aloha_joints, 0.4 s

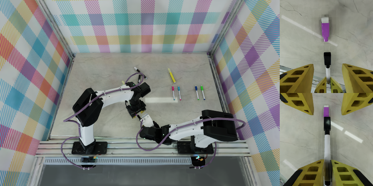R joints 83 84 29 -3 32 39, 125 -21 40, 58 37 -72, 56 -83 2, 8. L joints -50 108 76 -59 10 -83, 194 25 63, -15 -10 -98, 54 -84 1, 42. Camera -169 1 952, 50 1 -87, 0 -100 -1
[-0.874, 1.881, 1.326, -1.021, 0.176, -1.445, 0.45, 1.454, 1.475, 0.507, -0.050, 0.555, 0.689, 0.09]

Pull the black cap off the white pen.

[-0.885, 1.904, 1.274, -0.954, 0.184, -1.474, 0.47, 1.458, 1.475, 0.503, -0.041, 0.565, 0.700, 0.00]
